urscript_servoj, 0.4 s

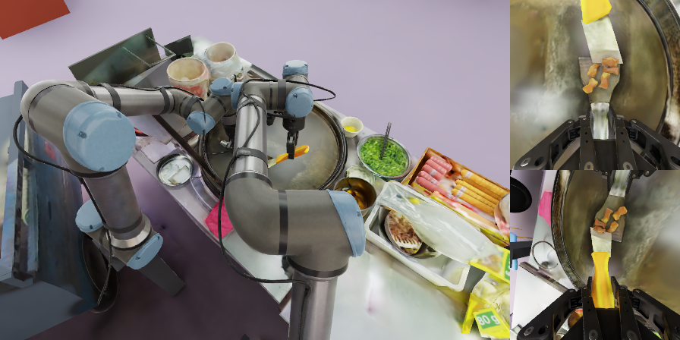R joints -49 -127 -60 -98 86 -77, 604 27 142, -15 -19 -97, 86 46 -23, 40. L joints -80 -101 -115 -52 80 86, 530 215 59, 5 -19 -98, -97 -24 0, 36. Camera 53 -290 938, 42 38 -83, 67 -74 0
servoj([-0.8480, -2.2160, -1.0426, -1.7175, 1.5059, -1.3518]) # right
rq_move(139) # right
servoj([-1.3997, -1.7706, -2.0075, -0.9034, 1.3974, 1.4967]) # left
rq_move(149) # left

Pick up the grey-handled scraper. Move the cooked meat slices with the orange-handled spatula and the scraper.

servoj([-0.8642, -2.1937, -1.0237, -1.7768, 1.4613, -1.3566]) # right
rq_move(253) # right
servoj([-1.3646, -1.7523, -2.0155, -0.9175, 1.3384, 1.5308]) # left
rq_move(254) # left
